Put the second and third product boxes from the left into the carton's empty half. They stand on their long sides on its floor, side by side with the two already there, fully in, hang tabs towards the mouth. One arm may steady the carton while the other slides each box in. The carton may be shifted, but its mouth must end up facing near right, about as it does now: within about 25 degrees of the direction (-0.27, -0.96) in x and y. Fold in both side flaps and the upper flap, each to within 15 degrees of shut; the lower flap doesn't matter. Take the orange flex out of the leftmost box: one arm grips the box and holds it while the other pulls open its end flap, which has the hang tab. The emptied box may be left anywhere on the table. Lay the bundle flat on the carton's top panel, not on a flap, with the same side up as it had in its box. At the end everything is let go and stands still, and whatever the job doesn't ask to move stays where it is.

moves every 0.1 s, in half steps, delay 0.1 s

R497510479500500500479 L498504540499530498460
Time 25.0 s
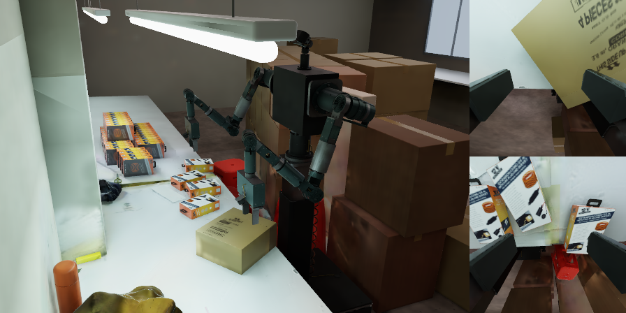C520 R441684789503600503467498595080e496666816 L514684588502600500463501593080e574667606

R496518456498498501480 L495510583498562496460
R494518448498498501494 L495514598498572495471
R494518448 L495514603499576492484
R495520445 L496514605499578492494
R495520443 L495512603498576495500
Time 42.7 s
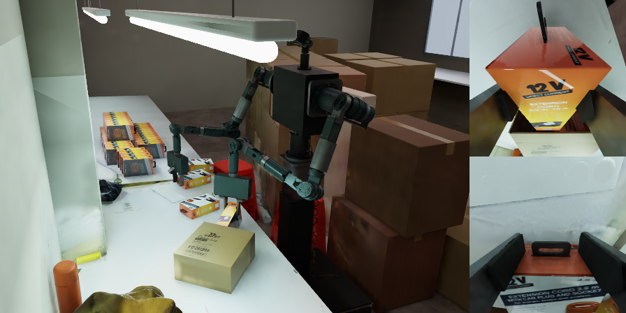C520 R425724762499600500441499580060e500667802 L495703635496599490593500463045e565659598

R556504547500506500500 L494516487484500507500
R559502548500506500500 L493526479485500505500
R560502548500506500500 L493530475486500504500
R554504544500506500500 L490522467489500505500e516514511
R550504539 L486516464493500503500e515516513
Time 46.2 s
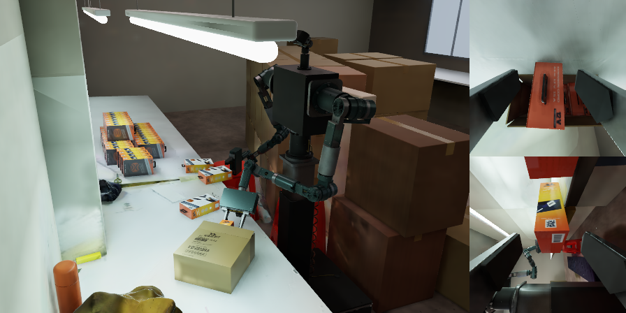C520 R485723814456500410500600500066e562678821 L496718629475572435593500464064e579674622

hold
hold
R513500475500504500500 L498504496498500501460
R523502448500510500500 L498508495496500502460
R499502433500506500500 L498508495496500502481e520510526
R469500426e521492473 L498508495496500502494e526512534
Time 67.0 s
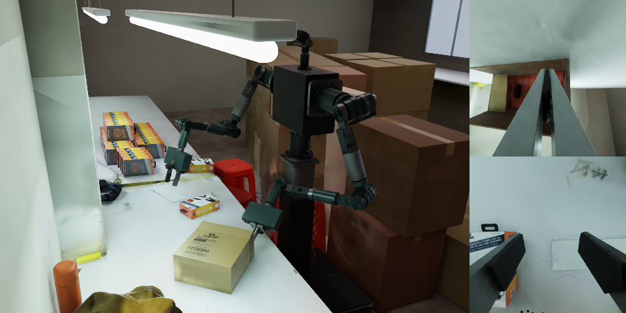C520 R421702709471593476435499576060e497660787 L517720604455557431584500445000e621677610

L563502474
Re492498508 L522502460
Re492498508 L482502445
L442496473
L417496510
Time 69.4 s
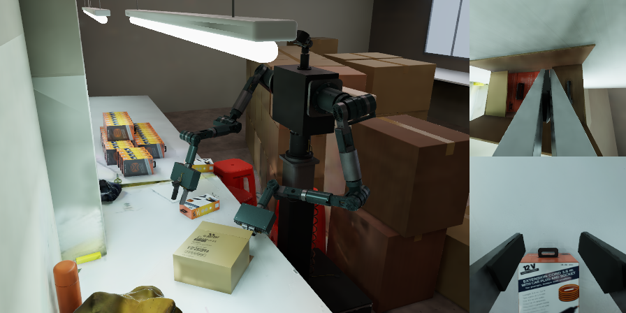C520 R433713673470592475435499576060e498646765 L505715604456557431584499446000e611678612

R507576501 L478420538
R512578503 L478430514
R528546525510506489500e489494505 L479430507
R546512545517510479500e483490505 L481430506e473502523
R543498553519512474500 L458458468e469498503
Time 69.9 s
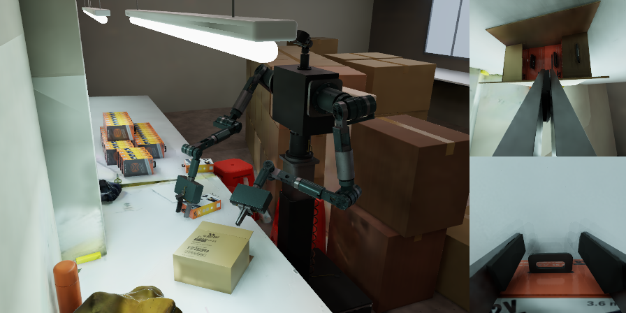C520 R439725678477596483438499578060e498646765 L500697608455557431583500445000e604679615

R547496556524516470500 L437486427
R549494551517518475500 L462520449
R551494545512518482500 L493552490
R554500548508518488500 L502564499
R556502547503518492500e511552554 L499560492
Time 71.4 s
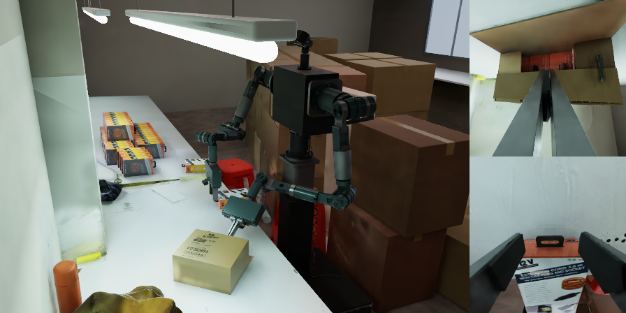C520 R472712705500600492471508595060e507665789 L495709606455557431584500446000e602678615

R513454520442504487500 L516480550
R522472525432506484500 L502498514
R539484548433512486500
R553486560432516491500 Le513504520
R571492576435522492500 Le515504524
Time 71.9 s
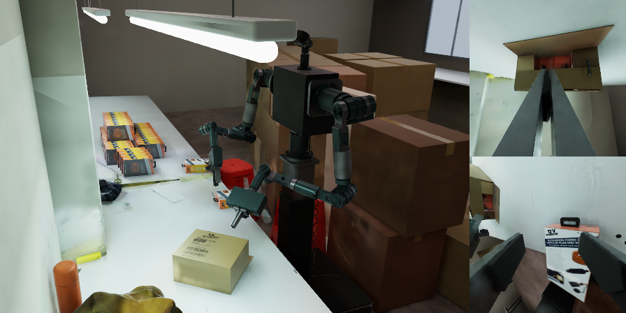C520 R480701712508573433482568571060e530674819 L497706613455557431584500445000e602679621

R587500593438526493500
R593502597438526494500
R597504595438528493500
R595514587439526492500
R589522583439528492500 Le513502518
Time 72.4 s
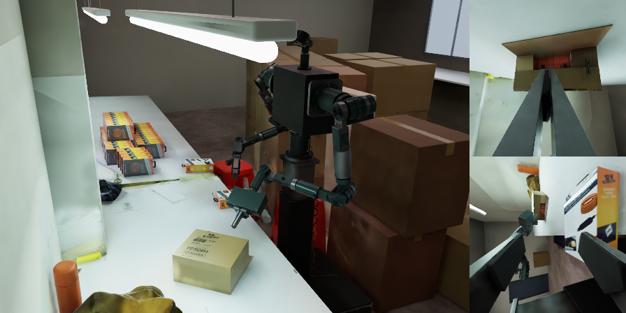C520 R504698734490518402496598518060e576667845 L497707613455557431584500446000e604680623

R554570544464518494507 Le513502520
R513614505487508495507
R498604490495502498500
R494592487
R496548491
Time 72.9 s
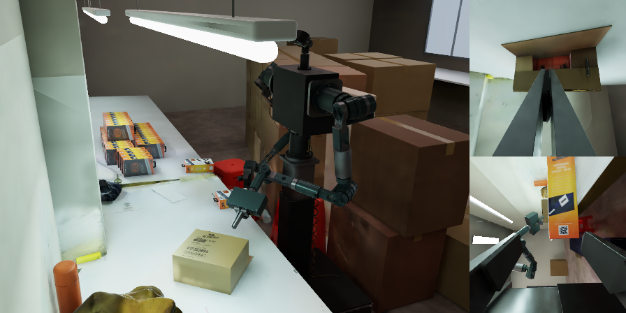C520 R511722739482501402500600501066e587665835 L497707613455557431584500446000e605680625

R497512497
hold
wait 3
R495500474
R490498448
R487496436
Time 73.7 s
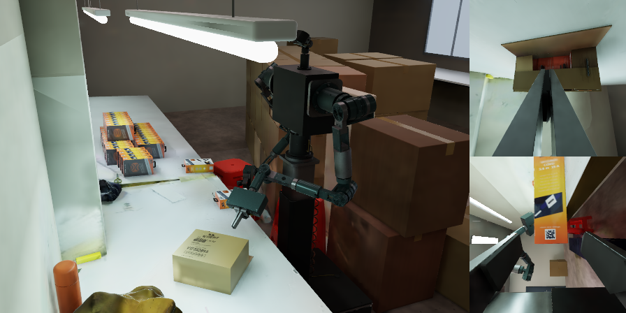C520 R509723731482501402500600501066e583668828 L497707613455557431584500445000e605680625

R487496436
R488496444
R490498452
R495500474498500501460 L494484511514480498540
R499498494498500501460 L489468525529458496540e416492583
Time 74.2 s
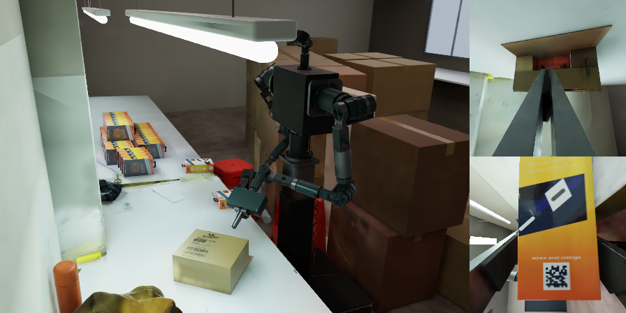C520 R507723720482501402500600500047e581670821 L498706613461560431587501451018e599679630

R500500500500500500474 L479454536539448498527
R500500500500500500474 L476450539540442497506
R500500500500500500474 L477448541540440497500e369448556
L475448542542442497500e367442500
R500466500 L472446534539442500500
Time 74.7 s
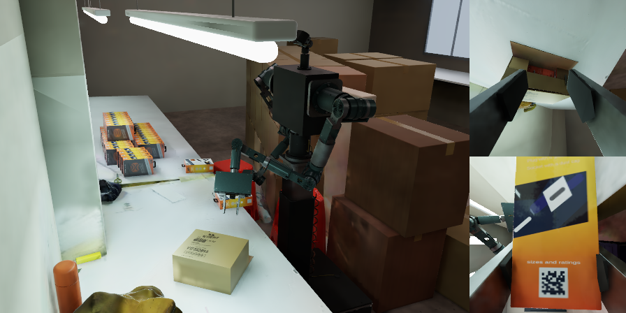C520 R507723720482501402499600501047e582670822 L494694624499586448600505506045e572669646

R500430500 L473446532535440500500
R496414491515498509490 L469454540525436507500e414442459
R494410481528494514490 L468464541512434512500
R490438463538490522490 L470472542506434515500
R482468449551488530490 L471478543505430515500e460464478
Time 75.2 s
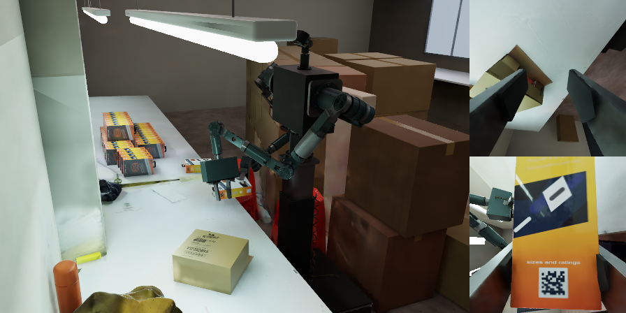C520 R506705715485520403491597521047e585667826 L487685636515595474575506566045e549656640

R478478440553488531490 L470478546504432514500e462464478
R474474433551486532490e456528425 L469476544502432514500
R473472433551488532490 L470478546503432516500
R471468434551490530490 L471480548505432515500
R481466447551488530490 L472480545504432514500
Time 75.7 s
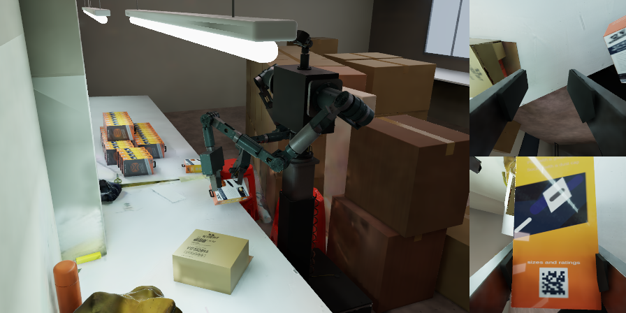C520 R500702699485564425461566564046e573672812 L479679649514598488515509598045e542648637

R487466462549488531490e428510421 L472480545504432514500e483478486
R497466473550488528490e412512439 L471480548505432515500
R499470483551486530490 L472478545503432516500
R496472471551486530490 L475480546504434514500e487484490
R496474460552486529490e402478408 L473482543504438514500e486482489
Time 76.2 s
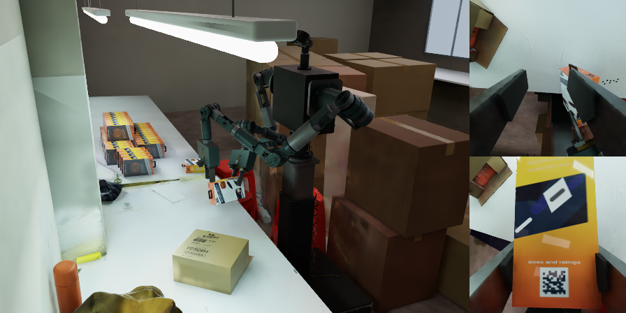C520 R498697694469588463441513580046e558673791 L471674663503600499450503586045e538643636

R495478469527492516490e424490451 L483490521501466508500
R492488486503496507490 L497498503
hold
hold
hold
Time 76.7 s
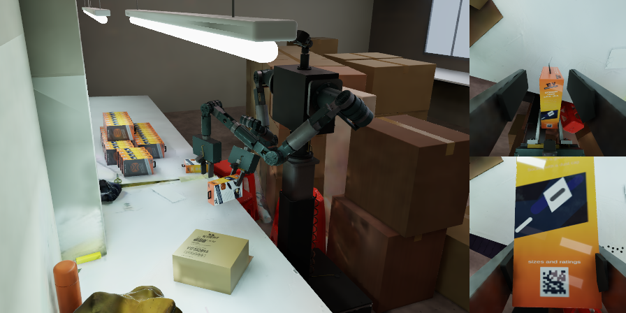C520 R498694691464589473437499578046e548671781 L469673666500600500437500578045e537642635

hold
hold
L500526504500502500476
L501552506502502499476
Re456506509 L503570507502502499493e512518468
Re440506513 L503576507e511516460
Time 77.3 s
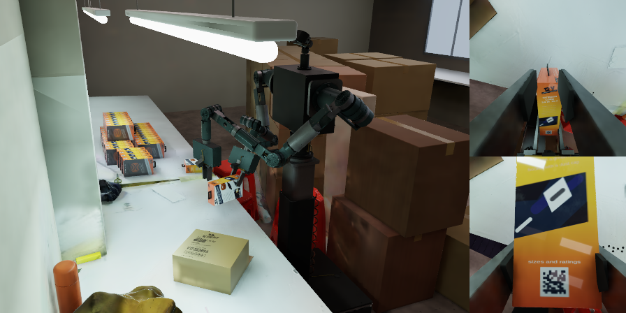C520 R499694690465589472437500578046e546671782 L468682668499600502439498579023e539644634

R494498501 L503574497
L501568497
Re446502511 L505554502e506508473
Re431502513 L509544505e504502470
R493500503 L505524496
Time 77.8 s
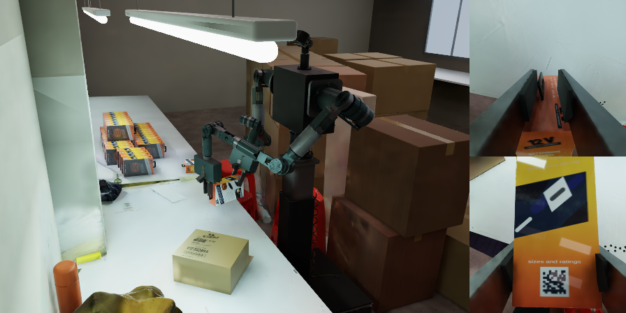C520 R497694691463589472437498578046e538671783 L469698668499600501439499579022e541647628

L504506498
L500500500502500499483
L500500500502500499483
hold
hold
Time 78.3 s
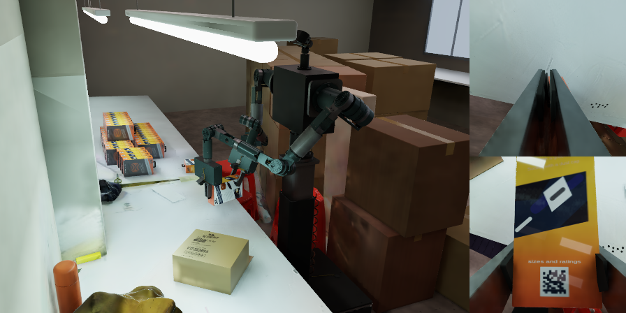C520 R498694691464589472437499578046e535672784 L469699668499600501438499579004e541648626

hold
hold
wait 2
L497500499500512500500
L493500499498524501500
Re469498505 L488498499499538503500
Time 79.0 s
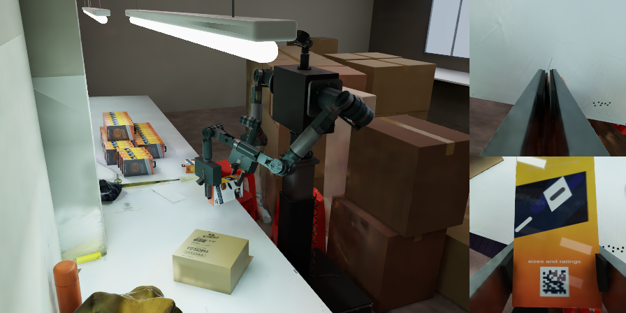C520 R498694691464589472437499578046e534671784 L469699668500600501446499584004e540646625

Re459496505 L487500501501550502500
R496498500 L483500501500560500500
L481498502498568501500e478466490
L483498505499572503500
Re455494507 L483498510499574503500
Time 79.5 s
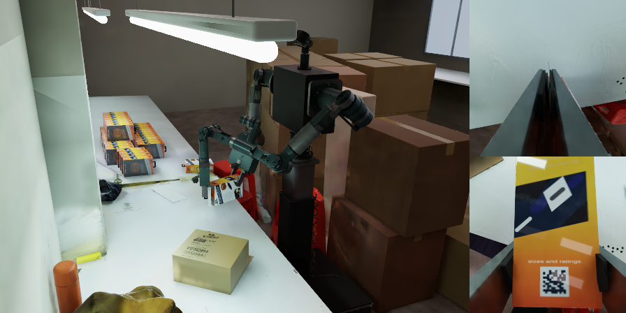C520 R498694691464589472437498577046e530671785 L464699669499600502505498600004e536640623

Re450492507 L483498512498574501500
R496498502 L486498513498574501500
L489498516499574503500e494494520
L492500517499574503500e497500523
Re460492504 L497502523500574500500
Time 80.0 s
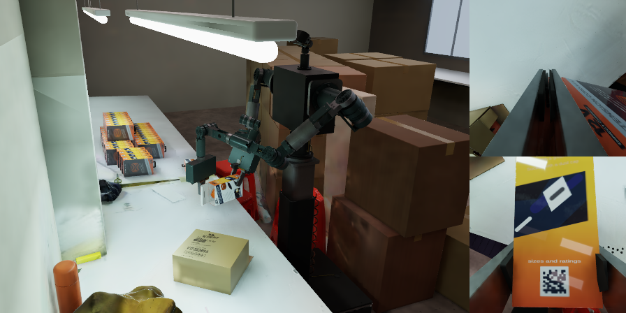C520 R498694690464589472437499578046e525670786 L461699674499600502571500570003e533635625

Re459490505 L498498521500574500500
L501498517499572503500
L503500516499568503500e504508518
L505498515498564501500e507514521
Re469492503 L510502517500562500500
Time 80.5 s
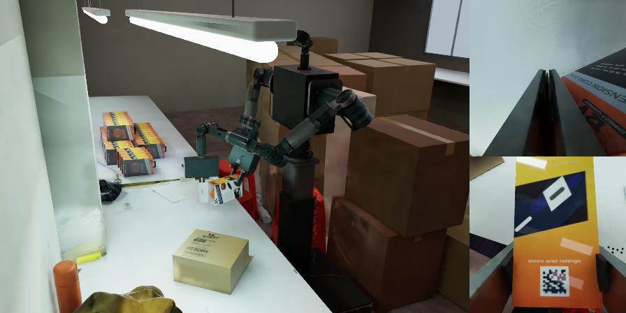C520 R498694690464589472437499578046e520669786 L462699679499600502600501508003e532633628

Re466490502 L507500512500552500500
L508500508500542500500
L503500503500520500500e507514510
Le507514512
L502502504502500499513
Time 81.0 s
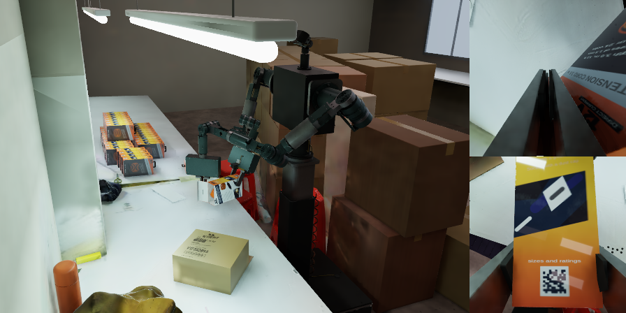C520 R497694691464589472437498578046e517669786 L463699681499600502597501477003e532634630

L500500500500500500513
hold
hold
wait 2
L500460500
L500420500
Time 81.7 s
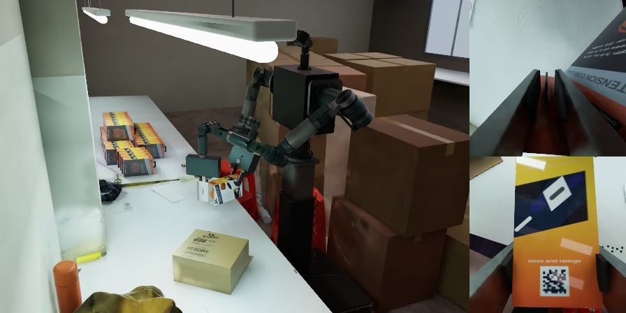C520 R497694691464589472437498578046e516668787 L464696681501600501597500477015e532633630

Re481494502 L496398500501494502540
Re477492502 L497390499501488502540
R499504498477504488490 L499436494501458502535
R503508497454510475490 L501484487498430501517
R504514505450512472490 L505500487499424498500
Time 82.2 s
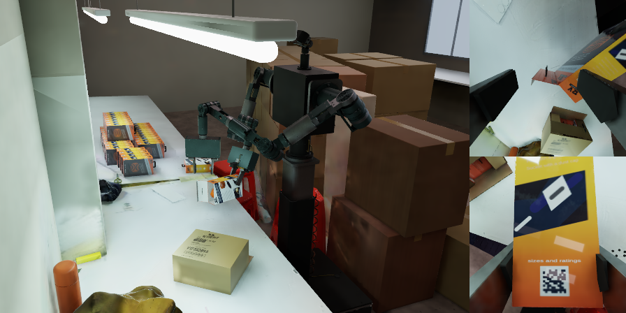C520 R497694689470585457441519578046e517670796 L464677679499600500600501509073e530629629

R505518507452510471490 L505500487500424500500
R507518506452510471490e521516622 L507500486500424500500
R507520506450510472490e522506619 L507500486500424500500
R507522506452510471490 L507502486502424499500e503506488
R509524505454510470490 L507504486502424499500e503502481
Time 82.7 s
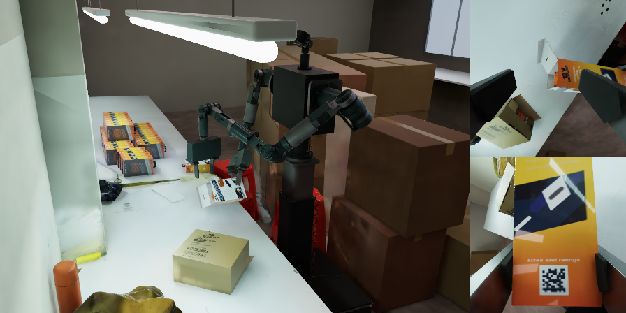C520 R499697688484560422460568561046e522675825 L466677675500600500565500576073e533635631

R510524502452508471490 L506508478497424499500
R510524502452508471490 L507514482500424500500
R510526502454508470490 L508518483502426499500
R512524497455508472490 L507518482502426499500e509512481
R503522503476504485490 L505510491500458500500e497494469
